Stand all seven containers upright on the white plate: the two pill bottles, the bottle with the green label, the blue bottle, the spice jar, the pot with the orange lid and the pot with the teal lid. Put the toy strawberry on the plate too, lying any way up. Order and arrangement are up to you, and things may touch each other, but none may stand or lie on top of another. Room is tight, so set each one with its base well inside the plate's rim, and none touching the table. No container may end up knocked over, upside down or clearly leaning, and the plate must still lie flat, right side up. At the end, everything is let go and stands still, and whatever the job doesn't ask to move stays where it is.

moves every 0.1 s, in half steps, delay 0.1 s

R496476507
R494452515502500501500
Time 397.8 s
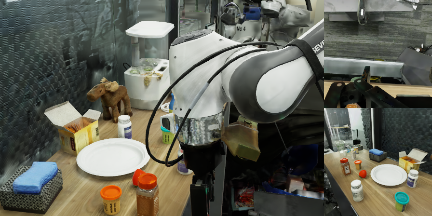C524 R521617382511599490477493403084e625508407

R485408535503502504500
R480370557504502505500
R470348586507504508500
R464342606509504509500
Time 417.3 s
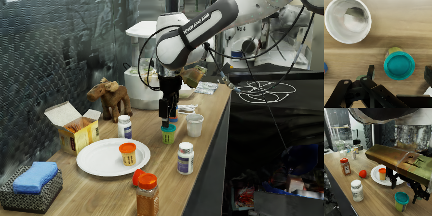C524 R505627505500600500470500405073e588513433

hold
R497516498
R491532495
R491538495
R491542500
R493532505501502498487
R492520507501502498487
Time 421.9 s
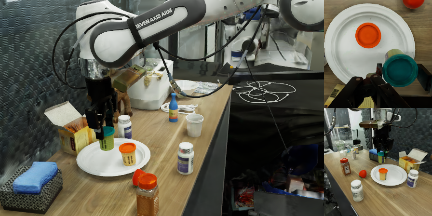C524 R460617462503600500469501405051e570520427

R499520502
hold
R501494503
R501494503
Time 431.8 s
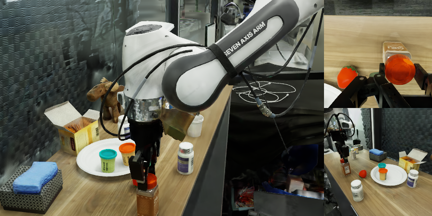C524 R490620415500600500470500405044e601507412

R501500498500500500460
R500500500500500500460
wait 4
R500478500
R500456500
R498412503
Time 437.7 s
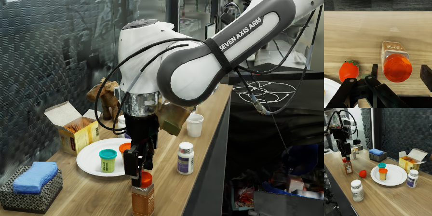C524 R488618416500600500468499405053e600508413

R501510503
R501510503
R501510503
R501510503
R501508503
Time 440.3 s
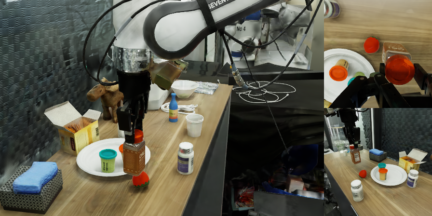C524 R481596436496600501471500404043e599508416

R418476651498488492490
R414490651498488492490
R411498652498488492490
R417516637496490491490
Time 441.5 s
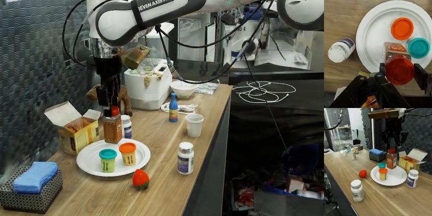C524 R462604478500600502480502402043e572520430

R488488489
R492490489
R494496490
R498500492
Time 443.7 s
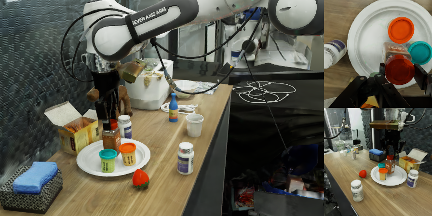C524 R462616476503600499483499402043e569522431

R505524487
R504514489
R503506490
R502502492502500505490
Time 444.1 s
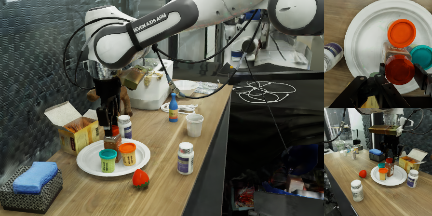C524 R462618475503600499483499402043e569522431

R500500491502500505490
R502500492502500505490
R502500492
R504500493
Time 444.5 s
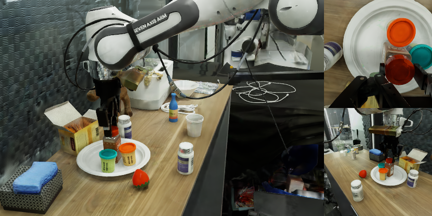C524 R462618475501600499483499401043e569522431

R504500497
hold
hold
hold
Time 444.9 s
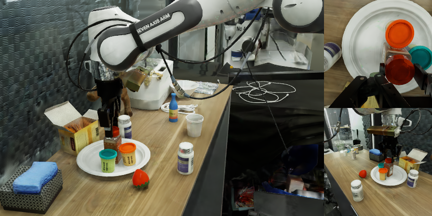C524 R463618474500600499483499401043e570521431

hold
hold
R497500501500500500514
R497500501500500500512
R497500501500500500512
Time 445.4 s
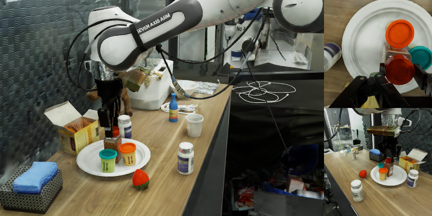C524 R463618474500600499483499401048e570521431

R497500501500500500507
hold
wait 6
R497478501
R499456502
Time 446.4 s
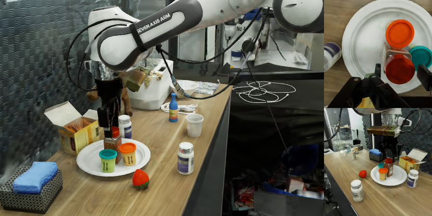C524 R462618474500600499483499401055e571520430

R524446495
R553442486
R605460476498500495506
R649480466498500495506
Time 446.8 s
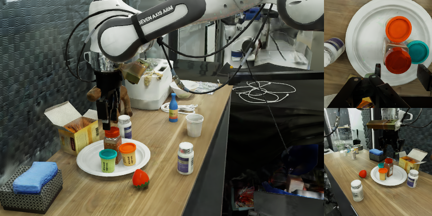C524 R463611474498600500483500401056e576518429

R685502459498500495500
R703514455
R706524454
R707528452
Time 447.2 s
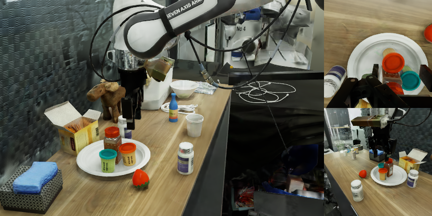C524 R486611469501600499481499402061e591511423

R691530457
R674530462503496502500
R631534474505494503500
R593538485505494503500
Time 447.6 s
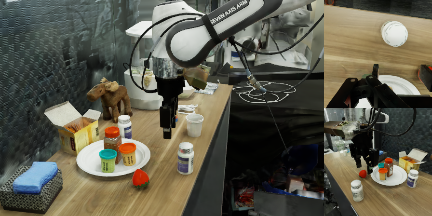C524 R509615463501600498481498402061e608507417

R556528494505494503500
R534518501504496500500
R521508507504496500500
R516504509504496500500
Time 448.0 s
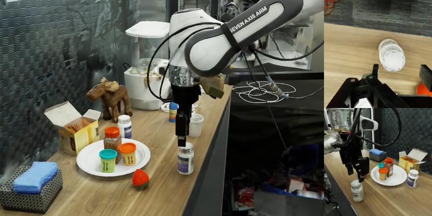C524 R514618461500600498481498402061e614507414

R515502510504496500500
R515502510504496500500
R514502508
R510500506
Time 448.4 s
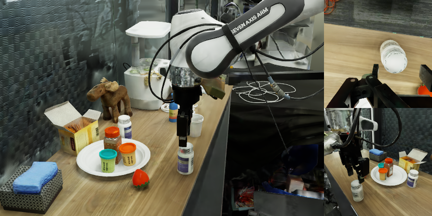C524 R515619462500600499482499402061e615507414

R506498501
hold
hold
hold
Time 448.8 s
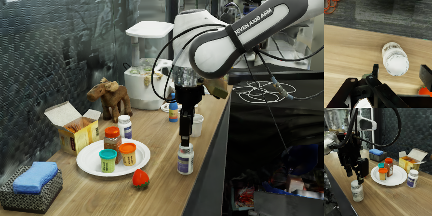C524 R516618462500600500483500401061e616507414

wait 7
R497520501
R496536500
R496544500
R496544500
R497530501500500500487
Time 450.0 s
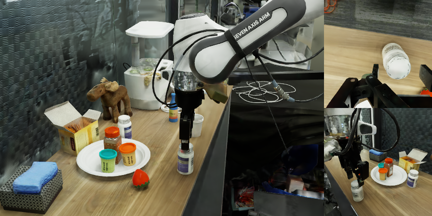C524 R516623462500600500483500401061e614507414

R497518501500500500487
R497508501500500500489
hold
hold
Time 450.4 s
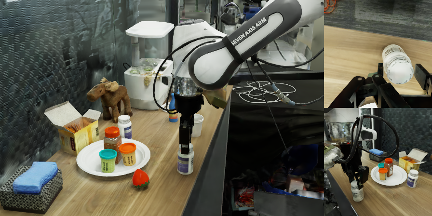C524 R516625462500600500483500401048e613507415

hold
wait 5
R498498499500500500460
R498498499500500500460
R498498499500500500460
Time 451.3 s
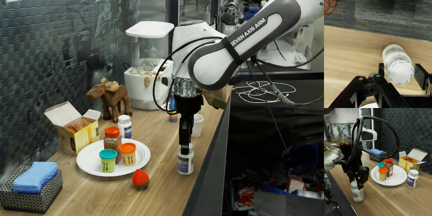C524 R516625462500600500483500401040e612507415

R500498500500500500460
R500498500500500500460
R500498500500500500460
hold
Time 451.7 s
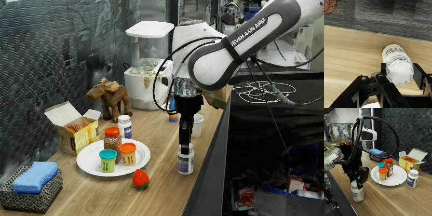C524 R516625462500600500483500401040e613507415

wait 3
R500474500
R500450500
R494416503
R494388503
R461378522499488497490
R430378539497478496490
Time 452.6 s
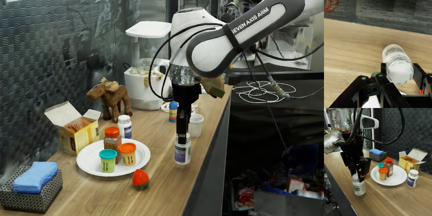C524 R512613464498600501484501401040e614507414

R399392558498462495490
R377406569497450494490
R361420578496442491490
R352428581494438490490
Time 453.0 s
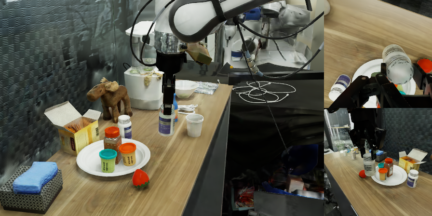C524 R498596473496600503506503400040e606508418

R352442578494442490490
R355452573493448492490
R386500553492464493490
R416542536492476493490
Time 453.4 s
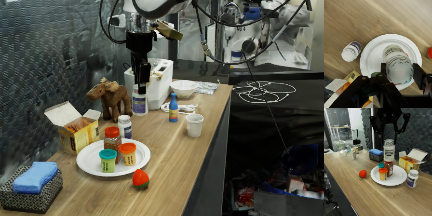C524 R479588484497600503532504405040e589512426

R451592518492488493490
R476620507494494494490
R486610501494498499490
R494592499
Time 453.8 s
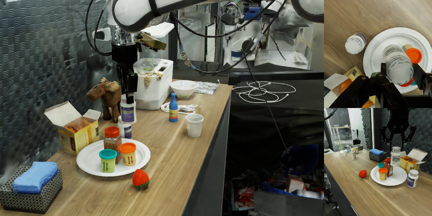C524 R473602487501600502537501407040e579516430

R500556496
R502524497
R503506495
R503500495
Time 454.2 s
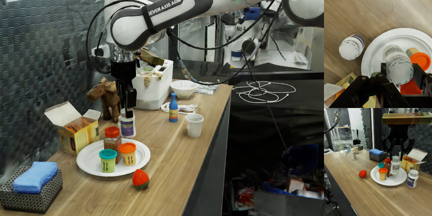C524 R473609487502600501537500407040e576518431

R503500495
R503500495
R505500496
R505500496
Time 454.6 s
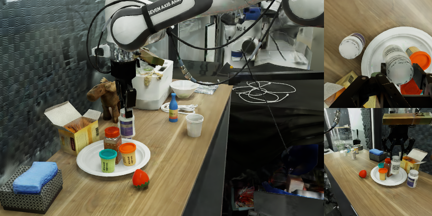C524 R472609487500600500537500407040e576518431

R505500496
R503498495
R502498497
hold
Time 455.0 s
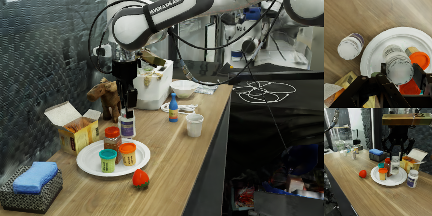C524 R473609487500600499537499407040e577517431

hold
hold
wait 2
R497526498
R496552495
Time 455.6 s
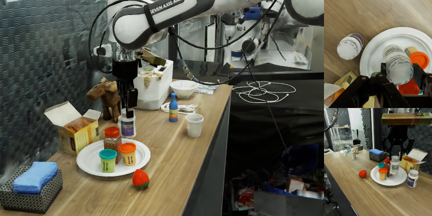C524 R473609486500600499537500407040e577517431

R491572491
R486584488
R486572488
R488556489
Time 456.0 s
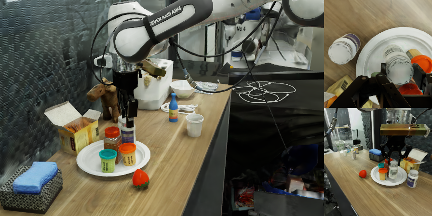C524 R473619484500600500538500408040e576518431

R490534494
R492516498
R493506501
R493504501
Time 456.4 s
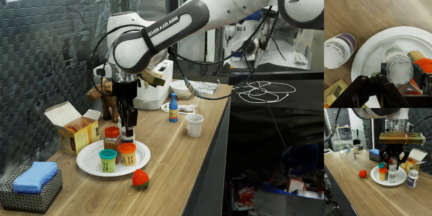C524 R473623484500600500539500408040e574519431

R493504501
R493504501
R493504501
R493504501
R495504502
R494502503
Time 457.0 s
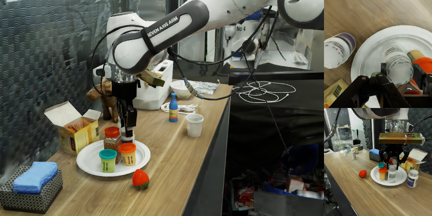C524 R472624483500600499538499407040e574519431

R495500504
R495498504
R497498505
R500498504
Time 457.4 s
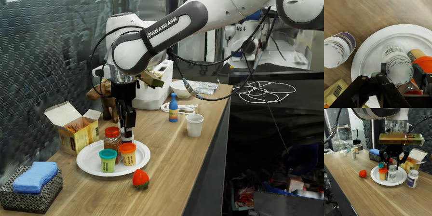C524 R472624483500600499537500407040e573519432

hold
hold
hold
hold
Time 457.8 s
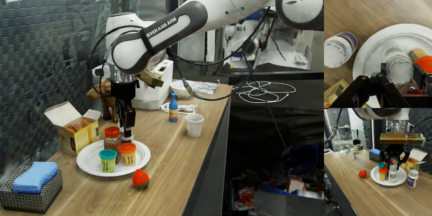C524 R471624484499600499537500407040e573519432

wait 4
R503500499501498498514
R503500499501498498512
R503500499501498498512
R503500499501498498506
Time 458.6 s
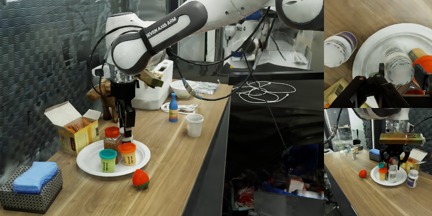C524 R471624484499600499537500407052e573519432

hold
hold
hold
hold
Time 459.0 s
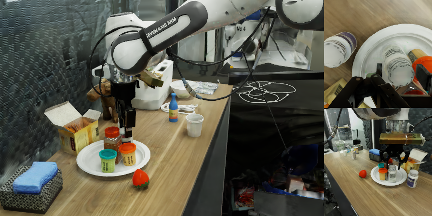C524 R472624484500600500538500407051e573519432

hold
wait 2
R500476500
R500452500
R499418497
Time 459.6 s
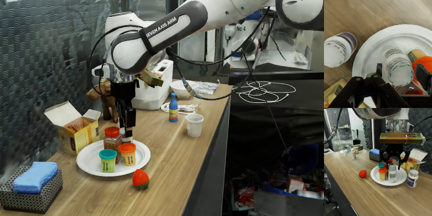C524 R471622484501600500538500407051e574519432

R501394494
R493400459
R484418425
R472454382
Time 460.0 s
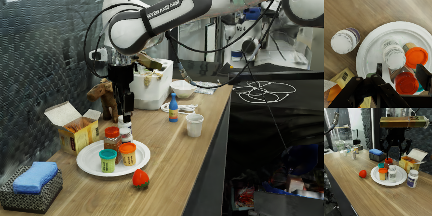C524 R470608481500600499539499408051e576517430

R463482349
R460500334
R462508330
R467512333503506499500
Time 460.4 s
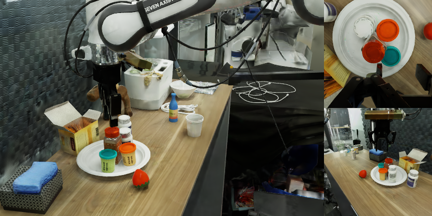C524 R462605457500600499540499408051e576516424

R467512337502506501500
R466512339502506501500
R462512342502506501500
R455514342502506501500
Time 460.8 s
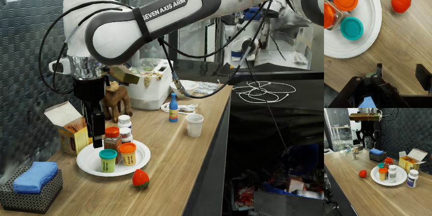C524 R457605431501600500540499408051e574517419

R448514343502506501500
R441514342502506501500
R441514342
R442516344
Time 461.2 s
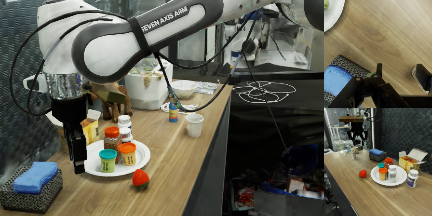C524 R451606405500600500540500408051e569519414

R442516349
R450524381
R457534408
R468546450
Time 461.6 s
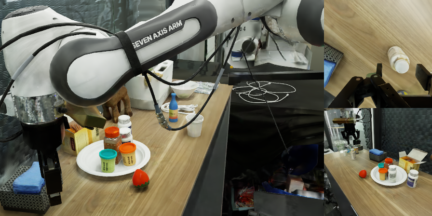C524 R445609384500600500540500408051e562524409

R478556478
R485544494
R486528497
R486512497500504504500
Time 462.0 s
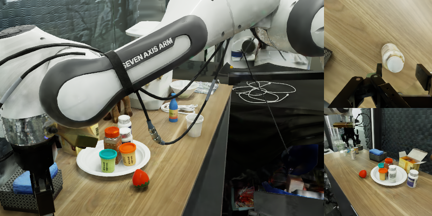C524 R444615382503600501540500408051e559527407

R484504496499504506500
R484502496499504506500
R486504497499504506500
R488506498500504504500
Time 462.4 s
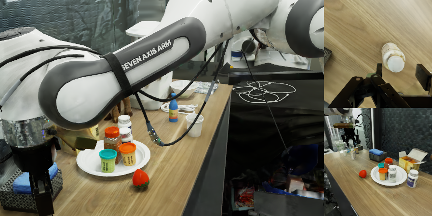C524 R443615382501600500539500408051e558528407

R492506498
R497506498
R500504500
hold
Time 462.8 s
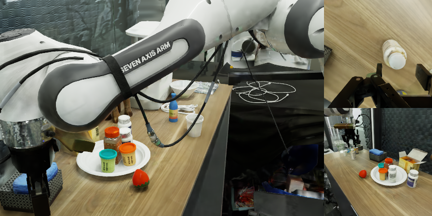C524 R442616382500600500538500407051e558528407

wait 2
R506512501
R511524504
R511532504
R511532504
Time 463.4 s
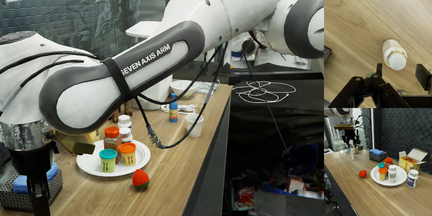C524 R442618382500600500538500407051e558528407

R509522505500500500485
R507512504500500500485
R505504503500500500487
R505502503
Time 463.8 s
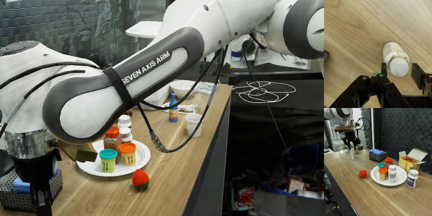C524 R443621382500600500538500407036e558528407

R506502501
R506502501
R506500501
R505500503
R503498502
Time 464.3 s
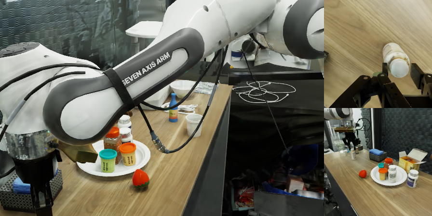C524 R443621382500600500538500407036e558528407

R503496502
R504496500
R504496500500500500464
R504496500500500500464
R502498501500500500466
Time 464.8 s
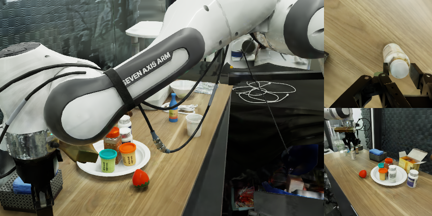C524 R443621382500600500538500407027e558528407

R500498500500500500473
R500498500500500500473
R500498500500500500473
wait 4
R500476500
R500452500
R500404500
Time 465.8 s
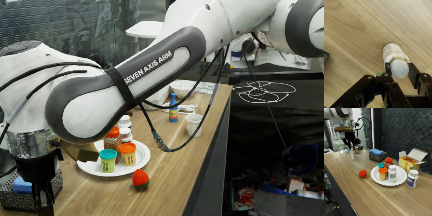C524 R443619382499600501538501407027e559527407

R502364501
R504342514
R507336524
R511366570496510495490
